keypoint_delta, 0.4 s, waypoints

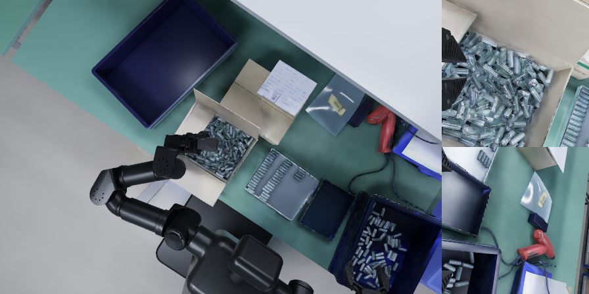R 574 1223 -396, 14 59 79, 98 0 -18, 108. L -62 1281 93, 29 94 18, -10 22 -97, 19. Camera 1513, 0 100 5, 100 0 0

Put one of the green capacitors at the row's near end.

L573549472430503545461499523
